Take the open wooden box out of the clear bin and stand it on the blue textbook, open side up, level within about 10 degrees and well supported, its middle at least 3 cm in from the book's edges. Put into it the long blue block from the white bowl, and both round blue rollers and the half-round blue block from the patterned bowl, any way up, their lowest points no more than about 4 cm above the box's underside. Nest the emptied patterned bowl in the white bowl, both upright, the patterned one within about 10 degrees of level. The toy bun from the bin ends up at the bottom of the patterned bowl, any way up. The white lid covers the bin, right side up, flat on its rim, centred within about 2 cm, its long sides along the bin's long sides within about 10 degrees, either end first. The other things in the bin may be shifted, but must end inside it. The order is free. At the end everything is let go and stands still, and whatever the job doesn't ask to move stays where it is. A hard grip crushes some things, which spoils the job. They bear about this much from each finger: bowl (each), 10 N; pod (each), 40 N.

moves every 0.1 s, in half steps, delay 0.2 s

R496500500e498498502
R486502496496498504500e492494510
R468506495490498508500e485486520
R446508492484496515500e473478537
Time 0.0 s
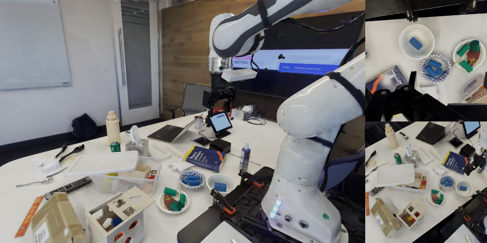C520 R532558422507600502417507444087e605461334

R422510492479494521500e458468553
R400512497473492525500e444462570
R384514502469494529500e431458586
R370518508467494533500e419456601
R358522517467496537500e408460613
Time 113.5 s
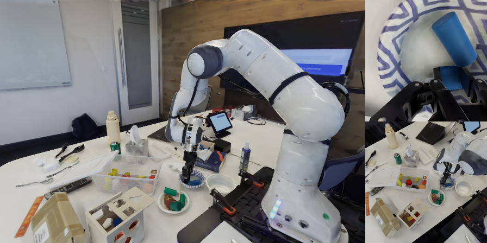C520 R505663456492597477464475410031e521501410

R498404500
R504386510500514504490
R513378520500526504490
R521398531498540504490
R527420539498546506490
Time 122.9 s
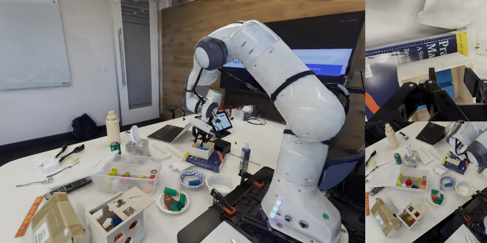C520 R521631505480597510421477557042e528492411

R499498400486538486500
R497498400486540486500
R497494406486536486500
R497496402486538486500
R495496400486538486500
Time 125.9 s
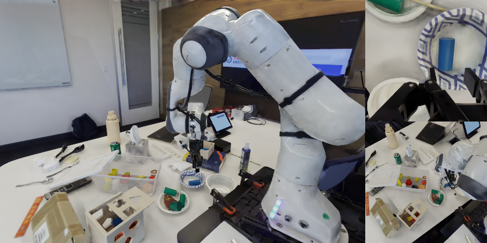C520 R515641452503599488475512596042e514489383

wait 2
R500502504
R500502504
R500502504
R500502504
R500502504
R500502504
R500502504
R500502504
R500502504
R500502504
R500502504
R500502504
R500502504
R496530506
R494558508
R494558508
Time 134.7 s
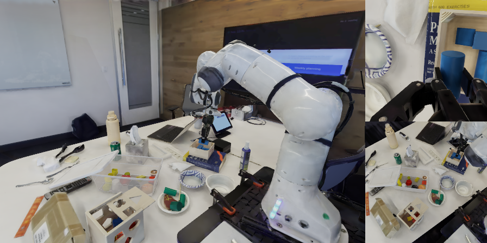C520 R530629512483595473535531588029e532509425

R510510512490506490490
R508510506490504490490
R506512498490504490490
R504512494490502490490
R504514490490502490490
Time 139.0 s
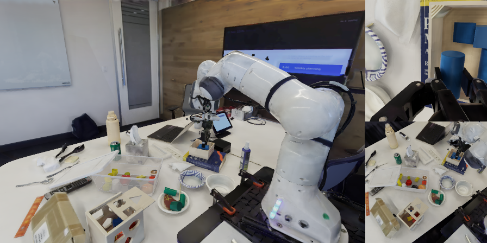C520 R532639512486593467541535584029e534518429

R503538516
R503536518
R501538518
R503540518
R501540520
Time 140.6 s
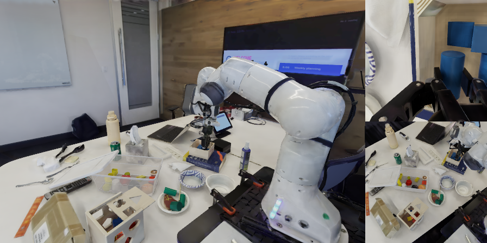C520 R533648512485594468541535584029e535523431

R496496500
R496494498
R500496496
R500496494
R502496494
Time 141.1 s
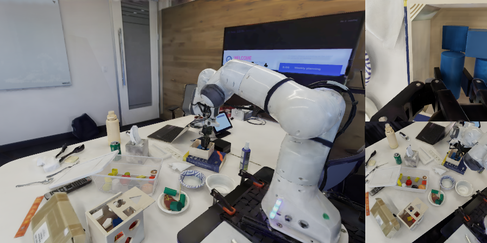C520 R532649514485594469541534585029e536525431

R502496494
R502496494
R502496494
R502496494
R502496494
R500496494
R500496496
R498496496
R498494498
R500496498
R500496500
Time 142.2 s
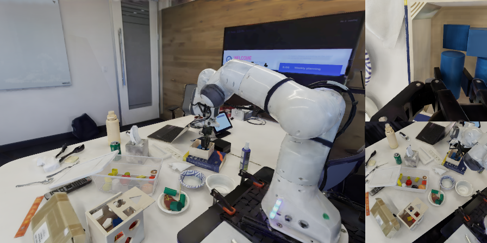C520 R532649513485594469541535584029e536525431

hold
hold
hold
hold
R502500500500500500514
R502500500500500500507
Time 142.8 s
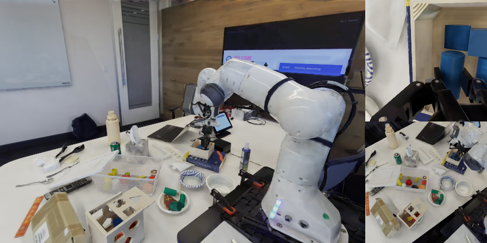C520 R532648513485594469541535584029e535524431

R502500500500500500507
hold
hold
hold
hold
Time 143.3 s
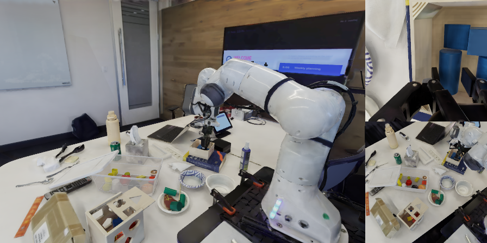C520 R532648513485594469541535584035e536524431

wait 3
R502478508
R506458514
R511422524
R513394526
R511376516500494502500
R506368502502488504500
R501404482506474508488
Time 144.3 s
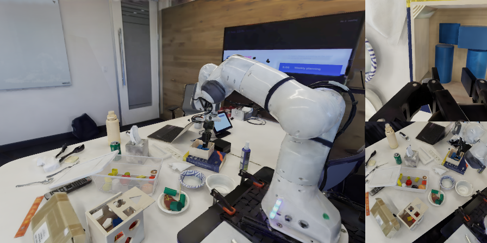C520 R534638517485594470541534585035e536520431

R501442464510462512488
R500482450512454514491
R506506450515450516500
R509516454518448515500
R505516458519448517500
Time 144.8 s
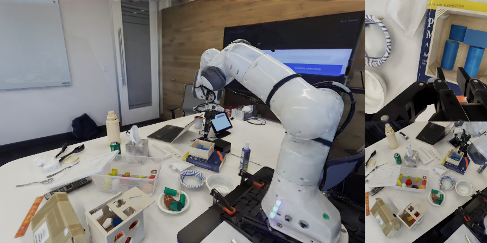C520 R534623515483594472524531592023e535507426

R501514462521448519500
R497510466521450521500
R495510468521450523500
R495512470521452523500
R495512472523452523500
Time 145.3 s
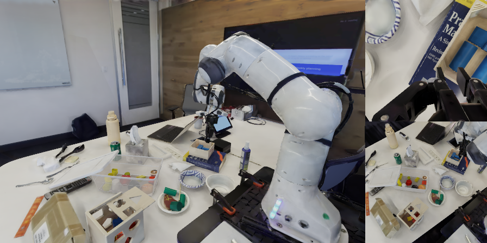C520 R535627507483595475490523597023e533501422

R497512472523452521500
R497512472523450521500
R497512474523450521500
R497512476523452521500
R497512478523452521500
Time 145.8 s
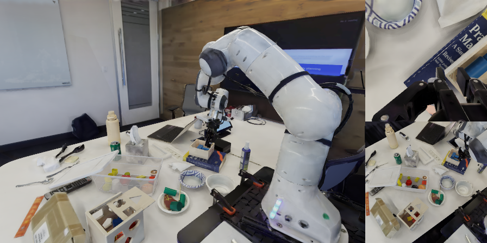C520 R535631500478595478458511590023e534496419

R499512480523452523500
R501510484523452523500
R504510486523452523500
R504510486523454523500
R504510488523454523500
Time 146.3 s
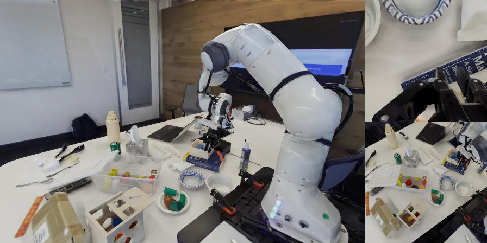C520 R535635492473594480432496573023e535493418

R504510488525454523500
R504512488525452523500
R506512488525454521500
R506512488525454521500
R506512490525454521500
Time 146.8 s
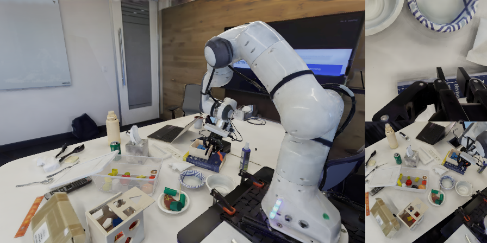C520 R534639485466592480414479547023e538491420

R506512490525454521500
R508512492525454521500
R508514492525454521500
R508514492525454521500
R508516492523454521500
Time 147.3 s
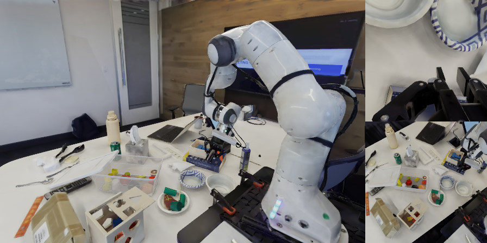C520 R534643477460589478408462513023e542491422

R508516492523454521500
R506514494523458519500
R506514496521464517500
R506512500517470515500
R506510508512480512500
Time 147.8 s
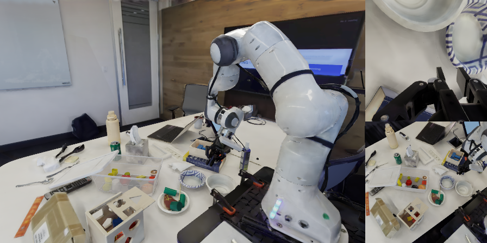C520 R535646472457587475413453484023e544491424

R506508512512482512500
R506510512512482512500
R506512508512480512500
R506514506510480514500
R506512510508486510500
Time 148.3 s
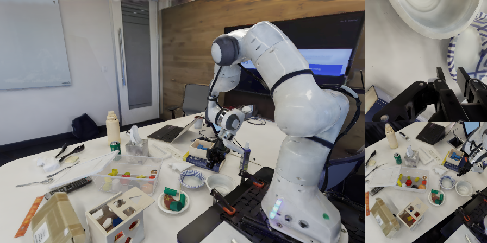C520 R535647469456586474420449467023e545491424

R507510516506492508500
R507510520504498506500
R507510522
R507510522
R509510524
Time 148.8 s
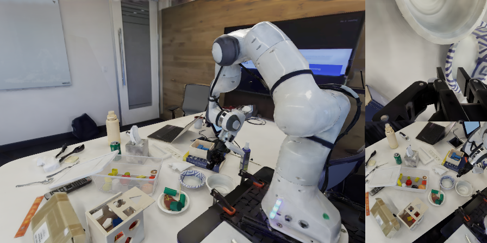C520 R535648467455585472425448460023e546491425

R507510524
R505508520
R498508514
R496506508
R496504502
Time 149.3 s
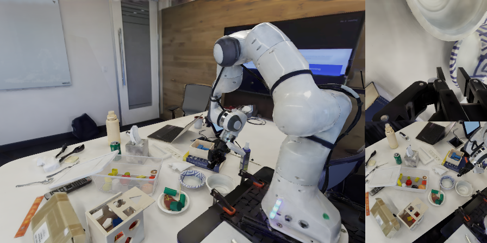C520 R536648469454585474426447460023e548492426

hold
hold
hold
hold
hold
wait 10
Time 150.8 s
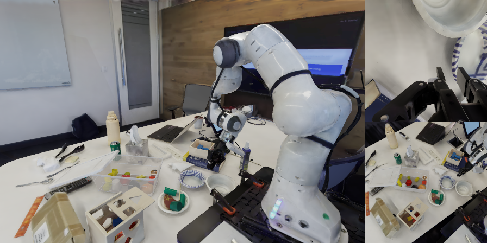C520 R536649470453585474426447459023e548493427

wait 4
R498496500
R498496500
R490504496496500508500
R482512491491500516500
R472522485485500528500
R468536487481500537500
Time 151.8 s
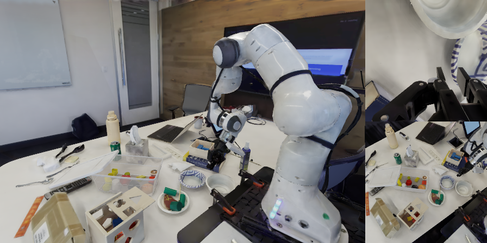C520 R535649469453584473426445460023e548494427

R466550491481500539500
R466560495483500539500
R474554503491498528500
R474552503495498520500
R472544503498496514500
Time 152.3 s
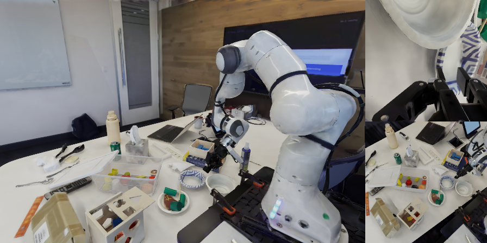C520 R529651464438570465437429469023e552499432

R470538501500496510500
R476532503500498508500
R482530503500498508500
R486532502502498506500
R486532502502498506500
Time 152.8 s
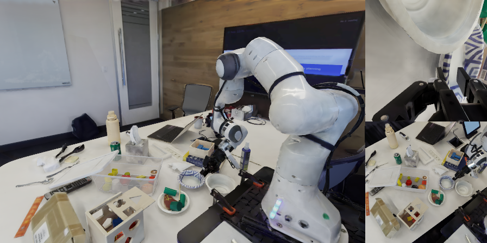C520 R525656463435566463441425470023e553505435

R484534501502498506500
R484536501
R488534502
R492530504
R496528506
